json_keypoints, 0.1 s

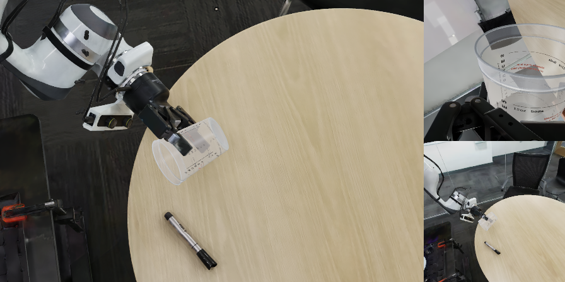R 472 134 144, 48 -88 -6, 43 29 -85, 80. Camera 413 -234 1114, 9 36 -93, 97 -23 0
{"arm": {"points": [415.2, 239.2, 151.3, 450.8, 119.3, 186.8, 493.9, 148.6, 101.3]}}

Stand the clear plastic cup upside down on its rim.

{"arm": {"points": [391.3, 279.1, 144.3, 412.3, 153.8, 171.4, 488.0, 195.2, 122.2]}}
